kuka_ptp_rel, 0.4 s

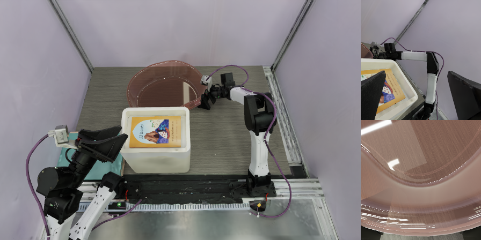R joints 10 128 88 -11 -50 -40, 486 -103 31, 26 82 -50, 94 -34 -7, 89. L joints -24 8 50 -21 12 -48, 94 199 420, 75 -56 34, -62 -44 65, 89. Camera -172 7 948, 50 1 -87, -1 -100 -2

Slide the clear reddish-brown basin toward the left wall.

R: PTP_REL {A1 9.37, A2 4.53, A3 3.81, A4 10.07, A5 8.34, A6 11.40}
R: GRIP(89.0)
L: PTP_REL {A1 1.53, A2 3.64, A3 0.32, A4 -1.04, A5 -0.90, A6 2.42}
L: GRIP(70.8)
